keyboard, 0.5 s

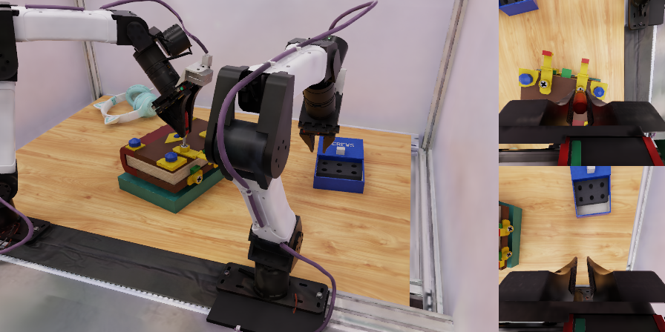R 146 438 811, 18 82 55, 95 -1 -31, 20. L -144 440 889, 56 78 -27, -42 -2 -91, 21. Camera 623, 0 52 86, 100 0 0

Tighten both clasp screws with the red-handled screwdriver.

L> a2 f2 s3 e19 x21
